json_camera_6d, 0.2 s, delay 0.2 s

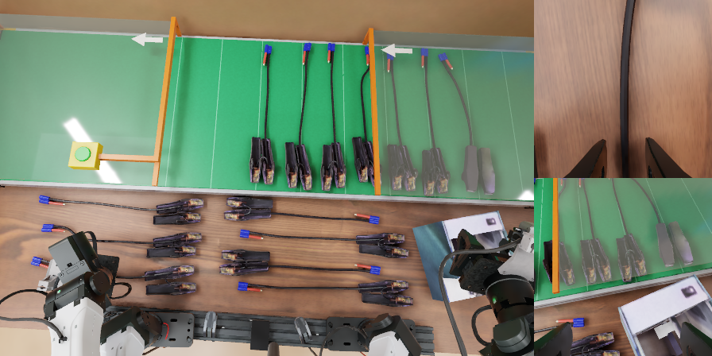R 364 107 575, 17 -56 81, 97 23 -5, 67. L -385 227 793, -36 18 91, 13 -96 24, 25. Camera 858, 2 -25 -97
{"right": {"position": [0.364, 0.107, 0.575], "rotation": [0.162, -0.794, -0.586, 0.972, 0.232, -0.045], "gripper": 0.067}, "left": {"position": [-0.385, 0.227, 0.793], "rotation": [-0.923, -0.202, -0.329, 0.126, -0.963, 0.236], "gripper": 0.025}}

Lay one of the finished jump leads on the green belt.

{"right": {"position": [0.364, 0.107, 0.575], "rotation": [0.162, -0.793, -0.587, 0.972, 0.231, -0.045], "gripper": 0.067}, "left": {"position": [-0.384, 0.231, 0.803], "rotation": [-0.925, -0.206, -0.318, 0.129, -0.960, 0.247], "gripper": 0.026}}
